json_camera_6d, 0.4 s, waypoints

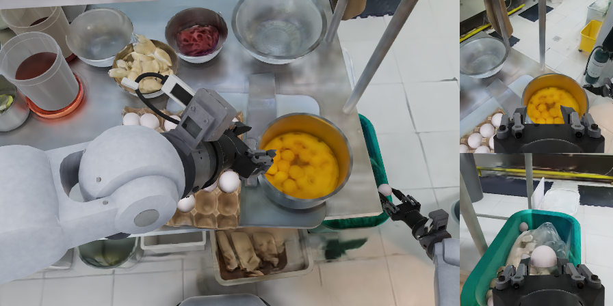R 498 123 1195, -25 -50 83, 95 -28 12, 42. L 49 -20 604, 49 -14 86, 69 66 -28, 56. Camera 865, 0 -39 -92
{"right": {"position": [0.498, 0.123, 1.195], "rotation": [-0.173, -0.820, -0.546, 0.953, -0.278, 0.116], "gripper": 0.042}, "left": {"position": [0.049, -0.020, 0.604], "rotation": [0.528, -0.736, -0.422, 0.694, 0.661, -0.284], "gripper": 0.056}}

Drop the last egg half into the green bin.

{"right": {"position": [0.499, 0.131, 1.209], "rotation": [-0.170, -0.825, -0.538, 0.955, -0.274, 0.118], "gripper": 0.000}, "left": {"position": [0.050, -0.020, 0.604], "rotation": [0.528, -0.737, -0.422, 0.694, 0.661, -0.285], "gripper": 0.057}}
